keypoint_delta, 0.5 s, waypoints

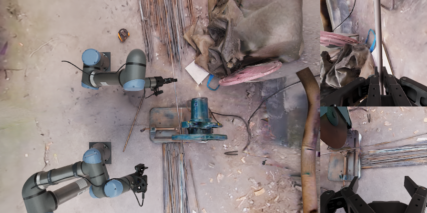R -124 1464 -368, 45 89 -2, -2 -1 -100, 87. L 49 1871 223, 87 48 12, -48 88 -6, 9. Camera 2009, -3 100 2, 100 3 0

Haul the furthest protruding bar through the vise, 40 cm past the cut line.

R500500500500500504500500496 L521496408502495500494512499
